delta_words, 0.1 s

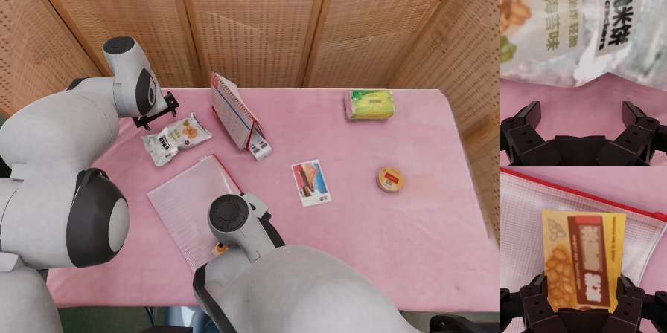R -36 806 107, 1 100 0, 77 -1 -64, 65. L -301 809 487, -1 100 0, -83 -1 -55, 85. Camera 835, -1 93 37, 100 1 0

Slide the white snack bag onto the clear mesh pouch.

R left 11 down 8 away 3 cw 1 tipleft 1 close 40 L left 1 down 3 away 3 tipright 1 close 1
